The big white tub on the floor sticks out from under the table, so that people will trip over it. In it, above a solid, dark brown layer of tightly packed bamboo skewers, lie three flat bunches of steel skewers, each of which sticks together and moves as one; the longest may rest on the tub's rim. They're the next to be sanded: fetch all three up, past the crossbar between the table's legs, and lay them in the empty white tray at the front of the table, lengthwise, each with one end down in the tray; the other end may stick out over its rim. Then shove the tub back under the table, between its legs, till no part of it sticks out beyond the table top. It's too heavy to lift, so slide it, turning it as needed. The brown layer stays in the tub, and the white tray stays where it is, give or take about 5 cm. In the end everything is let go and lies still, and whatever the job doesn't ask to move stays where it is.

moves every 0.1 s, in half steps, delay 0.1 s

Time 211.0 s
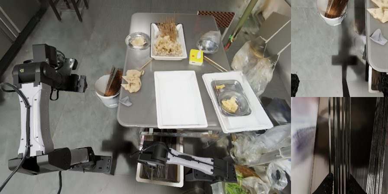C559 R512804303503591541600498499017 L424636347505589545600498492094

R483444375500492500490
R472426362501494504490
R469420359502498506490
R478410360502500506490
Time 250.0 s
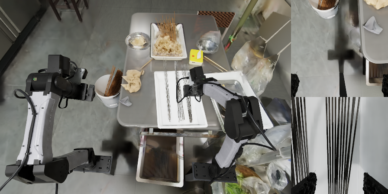C559 R566698377500592540600499503054 L434647340508591540599497486094

R553350463 L578598444509490501460
R566366452 L574602450511486501460
R563390449494498500500 L572606450512484498460
R546418450491494499500 L568606452513482495460
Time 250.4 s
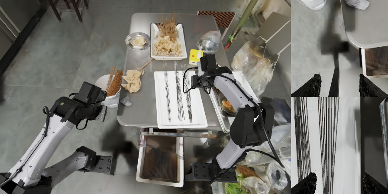C559 R573679378500590543600499501054 L448664327509592537598498479045

R533436453492494501500 L571604453515480493475
R518456460494494500500 L571604453515478493492
R505466466496494501500 L574606451516478490500
R500472475 L576608449515478489500
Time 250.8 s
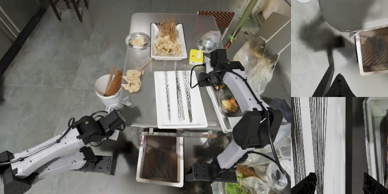C559 R580671374501592539600499502054 L462686312510592537597500474000

R499472479 L575612447515478489500
R499472484 L577612442516478484500
R500470487 L581608439516480480500
R501474489 L583608434515482476500
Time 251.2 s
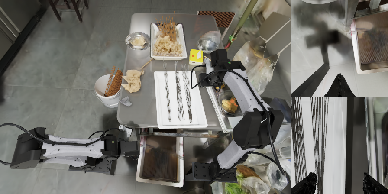C559 R579670372500593537600499503054 L473706299507592538596503473000

R502482493 L587608432514484472500
R501492497 L584612429514486472500
L584612425514488472500
R500504500 L594608422511490469500
